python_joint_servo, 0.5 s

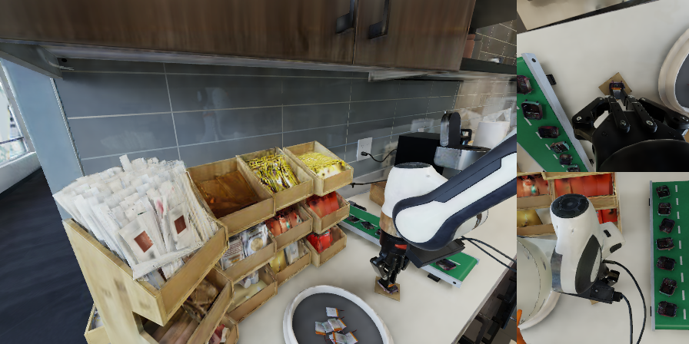R joints -9 -14 2 -160 0 148 5, 372 -52 33, 0 0 -100, 24 97 0, 21. Camera 167 491 528, 81 -49 -32, -53 -85 -4
arm.servo_j([-0.162, -0.241, 0.027, -2.799, 0.005, 2.586, 0.085])
arm.gripper.move(0.021)

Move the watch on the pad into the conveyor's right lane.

arm.servo_j([-0.160, -0.225, 0.029, -2.804, 0.005, 2.603, 0.088])
arm.gripper.move(0.048)
